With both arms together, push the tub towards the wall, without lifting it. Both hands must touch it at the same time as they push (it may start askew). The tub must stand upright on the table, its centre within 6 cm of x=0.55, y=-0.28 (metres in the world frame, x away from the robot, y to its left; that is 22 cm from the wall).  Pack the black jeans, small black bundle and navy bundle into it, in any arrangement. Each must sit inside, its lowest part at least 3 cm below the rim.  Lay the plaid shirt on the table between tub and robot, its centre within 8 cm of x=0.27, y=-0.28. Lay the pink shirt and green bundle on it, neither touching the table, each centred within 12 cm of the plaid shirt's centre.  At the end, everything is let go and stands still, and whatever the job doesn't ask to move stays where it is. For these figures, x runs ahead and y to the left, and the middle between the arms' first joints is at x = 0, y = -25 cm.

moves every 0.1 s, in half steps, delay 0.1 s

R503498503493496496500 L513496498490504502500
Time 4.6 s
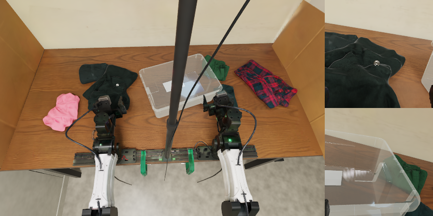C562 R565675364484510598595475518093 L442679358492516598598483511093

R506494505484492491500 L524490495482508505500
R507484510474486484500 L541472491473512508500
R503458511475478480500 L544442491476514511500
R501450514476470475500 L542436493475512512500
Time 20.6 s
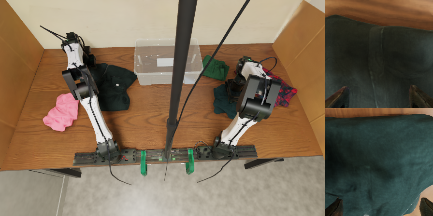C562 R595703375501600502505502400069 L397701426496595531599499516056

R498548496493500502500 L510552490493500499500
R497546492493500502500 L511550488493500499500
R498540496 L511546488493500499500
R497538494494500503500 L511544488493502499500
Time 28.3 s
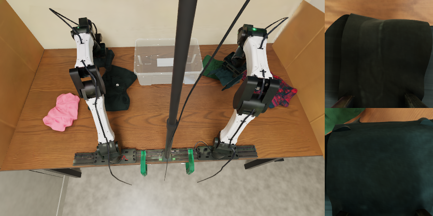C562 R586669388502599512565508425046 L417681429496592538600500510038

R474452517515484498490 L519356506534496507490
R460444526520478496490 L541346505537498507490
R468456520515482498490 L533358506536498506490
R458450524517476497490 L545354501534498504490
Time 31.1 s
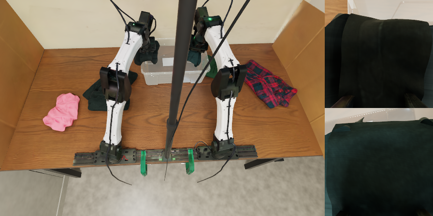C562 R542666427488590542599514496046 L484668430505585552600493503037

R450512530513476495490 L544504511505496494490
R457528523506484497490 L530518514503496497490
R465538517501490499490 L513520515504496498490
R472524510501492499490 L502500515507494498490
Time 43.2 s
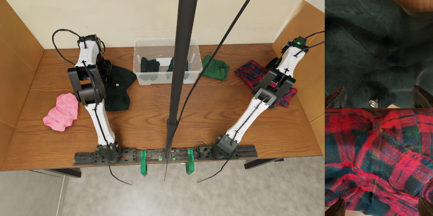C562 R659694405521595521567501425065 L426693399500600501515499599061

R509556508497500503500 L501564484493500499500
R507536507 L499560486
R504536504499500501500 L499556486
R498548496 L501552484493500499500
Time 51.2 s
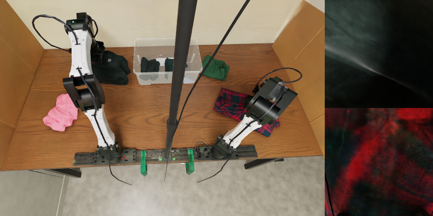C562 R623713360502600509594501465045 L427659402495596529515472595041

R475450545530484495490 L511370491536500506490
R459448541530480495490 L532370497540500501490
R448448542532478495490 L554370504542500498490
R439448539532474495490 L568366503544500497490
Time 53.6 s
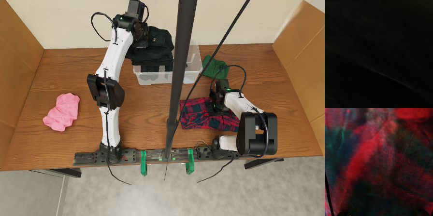C562 R571710353501599517599497512045 L484645424517575563507435576041

R431464537520512513490 L566432514522502479490
R422464540519510512490 L567436521522502479490
R408466540519510512490 L582436532525504476490
R425462545520510513490 L565428522523504478490
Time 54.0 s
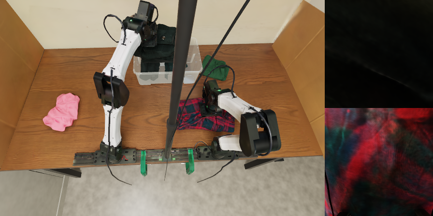C562 R563711352503599516599495512045 L495647429523572566504432573041

R420454554523512516490 L550440514520502481490
R409452560525510517490 L539452517519500482490
R393452559525508517490 L540472518515500484490
R390452559523510519490 L532510510501502493490
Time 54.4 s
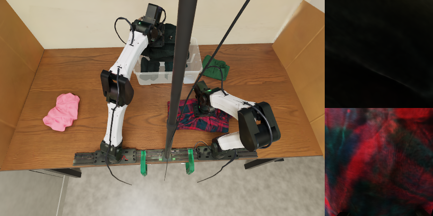C562 R555712353504599515599494512044 L503650433527568568501429571041

R389452558523512519490 L521534506494502497490
R388452557522512520490 L510538507493500499490
R407452553522510520490 L504502504
R409454552522510520490 L505492515504500496490
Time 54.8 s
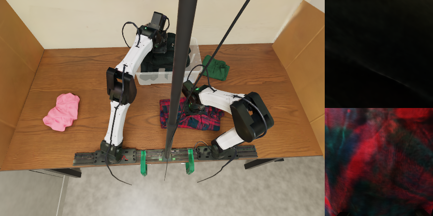C562 R544712355505598517599493511044 L505664434525576561503437578041

R404456550521510519490 L504500528507500495490
R392458549519508520490 L502516540506500497490
R407456547518508522490 L500498535508500497490
R411458543518508522490 L496496540511498497490
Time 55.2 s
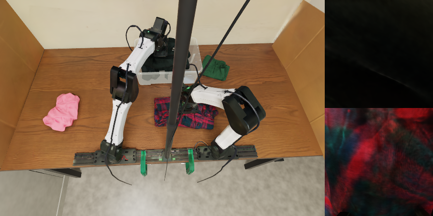C562 R536713357507598518599492510044 L507674436524578557504440580041

R411460543518506522490 L496494548514498497490
R407464542518504522490 L494508554511498497490
R411462540518506522490 L491508548510498498490
R414462540518506522490 L486506539508498497490
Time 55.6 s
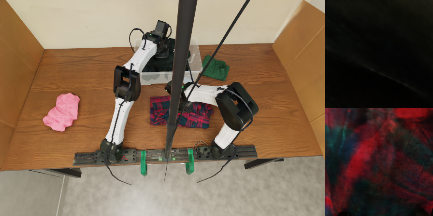C562 R530713359507598518599491510044 L508681441524577559504439579041

R415464539516506521490 L484500532508498497490
R419464537516506521490 L483494528508498497490
R424464535515506522490 L481494523507498498490
R429464532515506522490 L481496521507498498490
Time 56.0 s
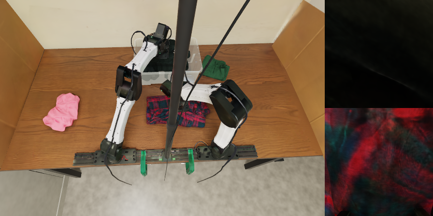C562 R525714360507598519599491510044 L509685444525576560504438578041

R432464532515506522490 L478498521
R430464531515504522490 L477500519
R429464530514504521490 L475502518
R429466530514504521490 L475506518
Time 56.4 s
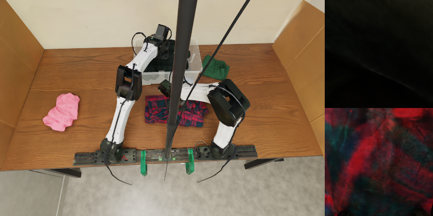C562 R523715361507598519599492509044 L509686446525575561504436577041

R434466527514504521490 L475504518
R442464525514504521490 L475504515
R443464523514504521490 L475502515
R443464523512502519490 L475502515
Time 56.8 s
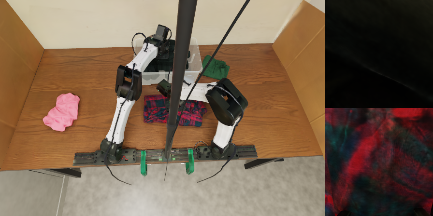C562 R522715362507598520599492508044 L509687446525575562503436576040

R446464523512502519490 L475502515
R443464523512502519490 L475502515
R454466520511502518490 L476502514
R468474514506502514490 L479500511
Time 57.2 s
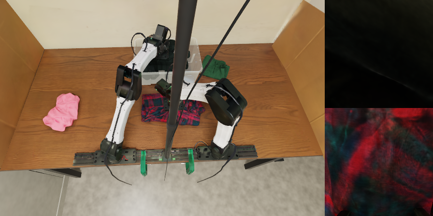C562 R517713364503597523600495508044 L509687446526574562503436576040

R485482505503502508490 L483500509
R490486502502500507490 L489500506
R494488500 L496500504
R496490502
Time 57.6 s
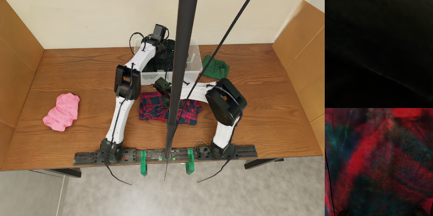C562 R515712365500597524600498506044 L507687448525574562503435576040

R496490502
R499494501
hold
hold
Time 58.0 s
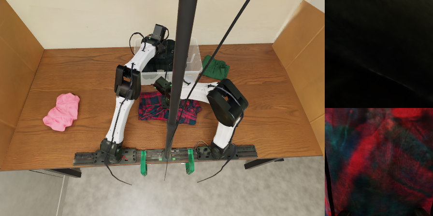C562 R514711365498597525600500507044 L506687448525574562503435576040

hold
hold
hold
L501496499
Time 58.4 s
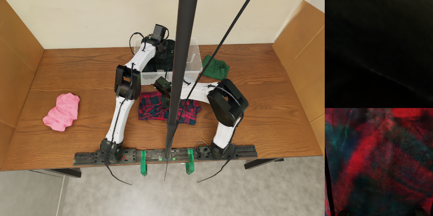C562 R514710365498597525600501507044 L506687448525574562503435576040

hold
R503500500500500497522 L501496499500500500533
R503502500500500497522 L501496499500500500533
R503500500500500497518 L501500499500500500526
L501518490494502500500
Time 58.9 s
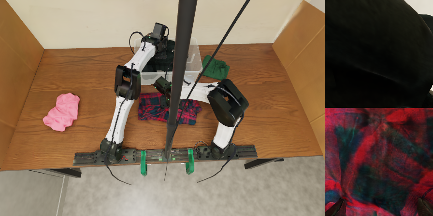C562 R514710365498597525600501507064 L506685449524573564502433574071

L505518488494502500500
R503504497 L512514487494504500500
R494490503503500503500 L514484494503504497500
R486476509506500505500 L511468497504504496500
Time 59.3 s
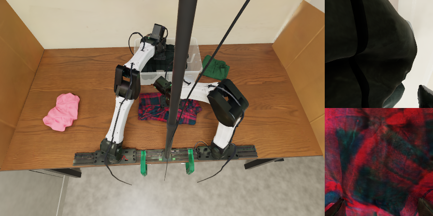C562 R514710365498597526600500506065 L504687449523574563502435576071

R478446512509500511500 L510434498511504494500
R475422512510500512500 L510398501518504492500
R499418516507504510500 L491390478514504494500
R523428519503506506500 L471384457510506495500
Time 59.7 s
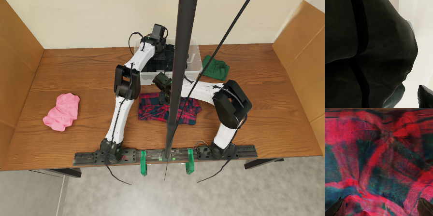C562 R512701367494595530600504507065 L504687448523575563502435576071

R543438521499510501500 L458382439507506495500
R538460521497508500500 L467392456510506495500
R536460523499508501500 L460408460507508495500
R542458522497506500500 L454424455503510497500
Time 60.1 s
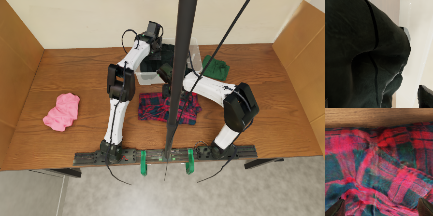C562 R516691370495595531600505503065 L497680441521577561503437578071

R553446528496508502500 L444430446501510499500
R538456524499506504500 L457422461507508495500
R539466528499506504486 L459418462508510497500
R548474531496506502486 L455424458507510498500
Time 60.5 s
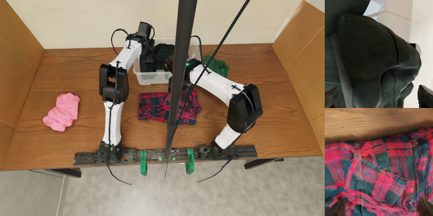C562 R524683374497595532600504498061 L487680434519581555505443582071

R561472540496508502493 L446432450504512498500
R544480532496504502500 L458430463508510497500
R542494534494502503500 L456430465508510497500
R547504541493502502500 L453434459506512497500
